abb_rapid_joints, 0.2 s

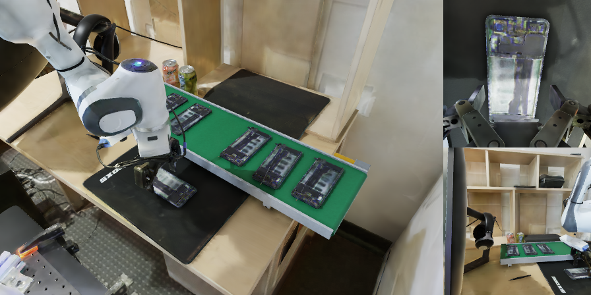R joints 30 22 -25 -144 31 161 62, 452 -4 25, 0 2 -100, -100 -6 0, 88. Camera 102 -468 646, 60 44 -67, 59 -81 -1
MoveAbsJ [29.6,21.8,-25.1,-143.9,30.7,161.5,61.9], vmax, fine, tool0;
g_MoveTo 88.4;

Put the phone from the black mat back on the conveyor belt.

MoveAbsJ [29.2,24.9,-24.7,-142.5,33.2,162.6,64.8], vmax, fine, tool0;
g_MoveTo 88.0;
